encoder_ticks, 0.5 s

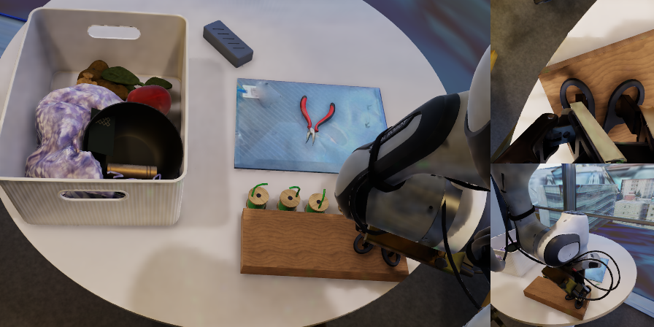R joints -21 9 0 -156 -3 165 1, 369 -137 50, -1 0 -100, 32 95 0, 39. Camera -26 190 847, 56 -9 -83, 3 -99 13
1810,2153,2049,273,2017,3930,2055,39

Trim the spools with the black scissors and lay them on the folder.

1813,2194,2046,282,2013,3971,2059,56
